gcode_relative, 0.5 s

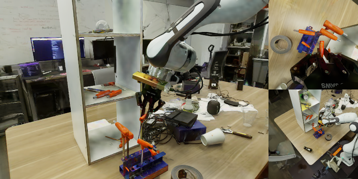R 599 0 278, 9 26 -96, 90 40 19, 14. Camera 80 428 596, 78 -56 -29, -58 -81 -1

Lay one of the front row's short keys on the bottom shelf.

G91 G1 X100.1 Y-3.5 Z-76.9 A11.9 B-17.3 C-11.9 S0.0
